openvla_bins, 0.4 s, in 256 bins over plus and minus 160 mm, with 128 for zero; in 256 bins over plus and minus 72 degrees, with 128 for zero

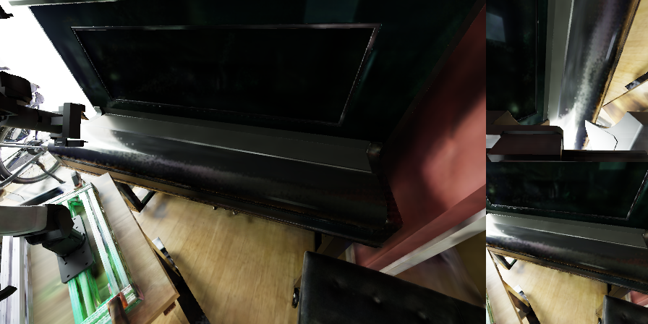R -542 -108 599, 27 2 96, -3 100 -1, 74. Camera 537, -4 -72 -69

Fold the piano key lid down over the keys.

done
